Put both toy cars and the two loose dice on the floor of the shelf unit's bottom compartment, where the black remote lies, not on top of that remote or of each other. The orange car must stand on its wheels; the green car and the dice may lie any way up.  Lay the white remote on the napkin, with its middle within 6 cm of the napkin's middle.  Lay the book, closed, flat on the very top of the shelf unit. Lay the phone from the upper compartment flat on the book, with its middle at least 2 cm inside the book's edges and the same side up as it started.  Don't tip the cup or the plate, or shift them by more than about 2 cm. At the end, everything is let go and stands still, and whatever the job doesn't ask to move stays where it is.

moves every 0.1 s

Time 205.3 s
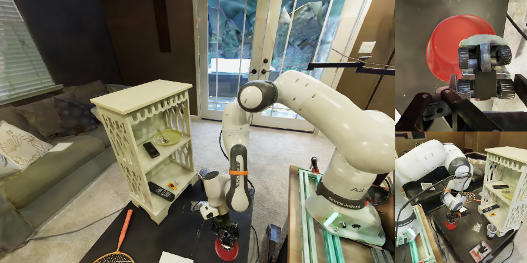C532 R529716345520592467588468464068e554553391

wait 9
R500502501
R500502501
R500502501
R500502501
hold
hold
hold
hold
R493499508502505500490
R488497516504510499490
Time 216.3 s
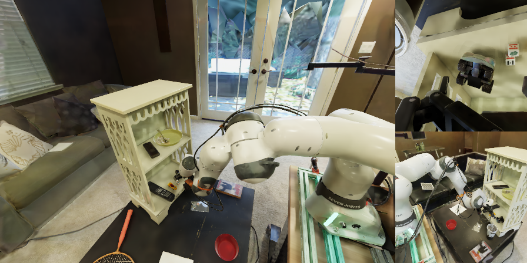C532 R469703441481580556416517448084e538577349

R523485471
R525488472498499498500
R527491473496498495500
R529493472494496493500
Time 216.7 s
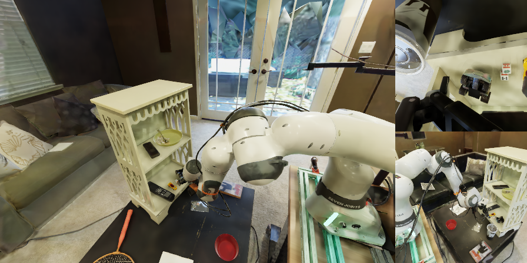C532 R478702429485583554417519447084e538568341

R532497473492493488500
R534500476490490484500
R536505481487489481500
R536508487485489480500
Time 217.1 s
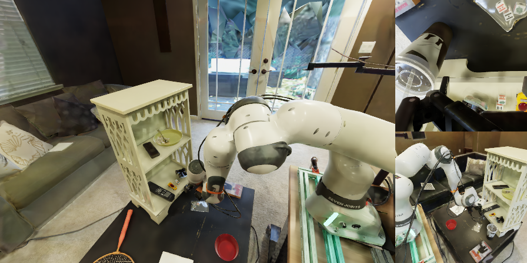C532 R489705420494589545426526439084e538560344

R537510493483489481493
R538512496482489483493
R526507502487492489495
R527509505487492492489
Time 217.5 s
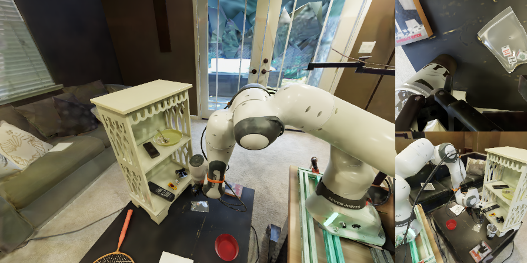C532 R500709416506595530436527428077e540553357

R531512505486491492489
R531513504487491493489
R534515510487491496476
R536515515487490499478
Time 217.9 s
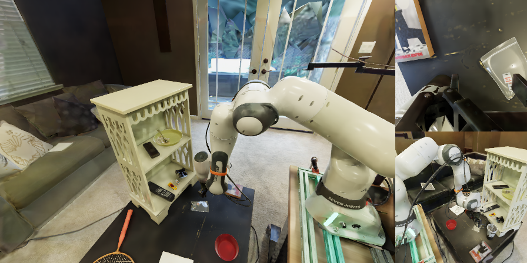C532 R509714414510598518445521419059e544552370

R540517517486489500480
R539518521488489504461
R535517524491489506470
R530515524494491507471
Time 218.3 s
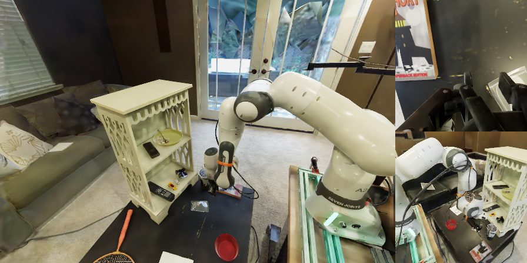C532 R522719417509599506454509412030e551553386

R524515521496492507480
R517515518497494506489
R513515517498495505483
R511514517499496505485
